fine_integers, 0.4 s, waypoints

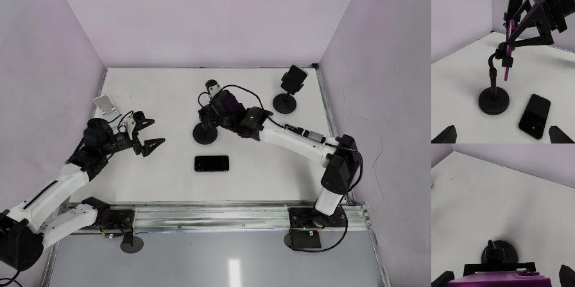R 345 -12 246, 70 38 -60, 45 -89 -3, 95. L 258 186 238, 48 -83 -28, -87 -50 1, 86. Camera -150 -24 948, 45 1 -89, -1 -100 -1
34512,-1163,24630,-25458,-5904,-12633,9500,25831,18623,23826,18382,-10465,13718,8560

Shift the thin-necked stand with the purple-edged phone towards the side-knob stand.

35033,-207,24460,-25146,-6214,-12578,5498,25883,18660,23803,18418,-10448,13739,8594
